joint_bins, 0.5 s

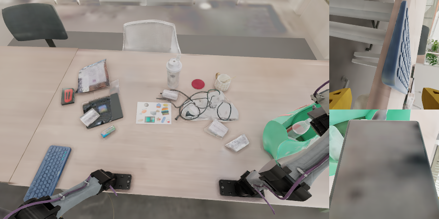R joints -48 78 115 -89 3 -73, 172 -516 387, 36 -49 -79, 28 -75 60, 82. L joints 150 128 62 -63 63 41, -137 560 18, 69 63 -35, 25 24 94, 59. Camera -139 36 912, 53 3 -85, 6 -100 0

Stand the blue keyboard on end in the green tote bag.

128 128 129 128 127 127 158 107 128 117 155 145 107 166
